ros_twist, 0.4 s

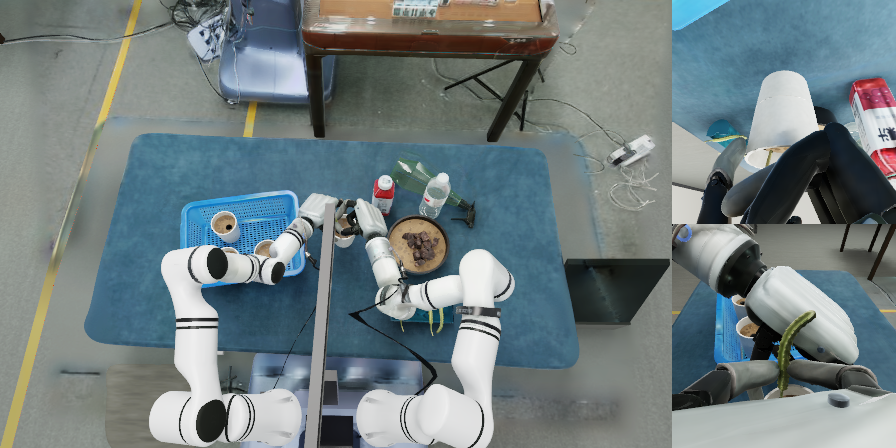R 468 -8 228, 12 88 -47, 99 -11 4, 6, tips -4 102 108, -18 106 142, -21 81 87, -36 80 73, -52 81 66. L 482 -13 158, -16 -59 -79, 96 -27 1, 70, tips 5 79 137, 17 139 148, 23 71 93, 31 80 72, 46 87 62. Camera 16 -29 1314, 38 2 -93, 1 -100 -2

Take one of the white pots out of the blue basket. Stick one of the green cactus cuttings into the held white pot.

right_twist: {linear: {x: 0.002, y: -0.001, z: -0.018}, angular: {x: 0.00, y: 0.00, z: 0.00}}
right_gripper: {position: 0.002}
right_thumb: {thumb_x: 0.000, thumb_y: 0.000, thumb_z: 0.000}
right_index: {index_x: 0.000, index_y: 0.000, index_z: 0.000}
right_middle: {middle_x: 0.000, middle_y: 0.000, middle_z: 0.000}
right_ring: {ring_x: 0.000, ring_y: 0.000, ring_z: 0.000}
right_little: {little_x: 0.000, little_y: 0.000, little_z: 0.000}
left_twist: {linear: {x: 0.000, y: 0.000, z: -0.001}, angular: {x: 0.00, y: 0.01, z: 0.00}}
left_gripper: {position: 0.045}
left_thumb: {thumb_x: 0.000, thumb_y: 0.000, thumb_z: 0.000}
left_index: {index_x: 0.000, index_y: 0.000, index_z: 0.000}
left_middle: {middle_x: 0.000, middle_y: 0.000, middle_z: 0.000}
left_ring: {ring_x: 0.000, ring_y: 0.000, ring_z: 0.000}
left_little: {little_x: 0.000, little_y: 0.000, little_z: 0.000}
